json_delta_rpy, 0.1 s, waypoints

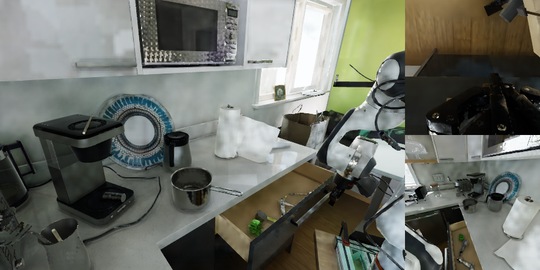R 90 -397 -82, 14 -6 -99, 46 89 1, 0. Camera 327 536 547, 40 -85 -36, -91 -42 0

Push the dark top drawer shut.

{"arm": {"position": {"x": 21.6, "y": -22.4, "z": -3.6}, "rotation": {"roll": -0.2, "pitch": 0.0, "yaw": 0.0}}}
